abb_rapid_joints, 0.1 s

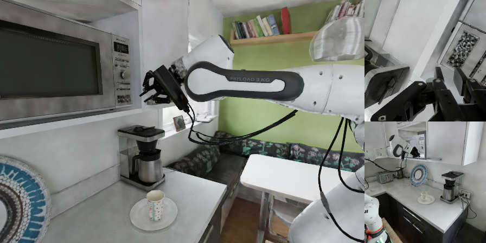R joints -22 -29 26 -114 15 150 62, 591 103 569, 88 4 -48, 41 44 80, 18. Camera 113 601 613, 52 -83 -20, -85 -53 1
MoveAbsJ [-21.9,-29.1,25.5,-113.8,15.1,150.0,61.6], vmax, fine, tool0;
g_MoveTo 18.0;

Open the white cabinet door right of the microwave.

MoveAbsJ [-20.0,-30.7,20.3,-118.0,21.3,152.8,61.3], vmax, fine, tool0;
g_MoveTo 24.4;
